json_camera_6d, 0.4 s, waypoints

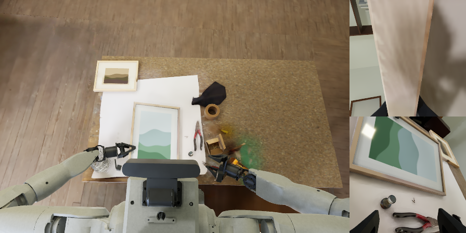R 169 220 1124, -84 -29 46, 15 -94 -31, 58. L -221 172 1235, 95 -12 27, -22 35 91, 16. Camera 1284, 0 -35 -94
{"right": {"position": [0.169, 0.220, 1.124], "rotation": [-0.516, 0.194, -0.834, 0.150, -0.939, -0.311], "gripper": 0.058}, "left": {"position": [-0.221, 0.172, 1.235], "rotation": [0.202, 0.928, -0.312, -0.218, 0.353, 0.910], "gripper": 0.016}}

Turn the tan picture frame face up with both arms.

{"right": {"position": [0.206, 0.245, 1.131], "rotation": [-0.617, -0.098, -0.781, 0.259, -0.962, -0.084], "gripper": 0.062}, "left": {"position": [-0.223, 0.181, 1.256], "rotation": [0.185, 0.944, -0.274, -0.382, 0.326, 0.865], "gripper": 0.031}}
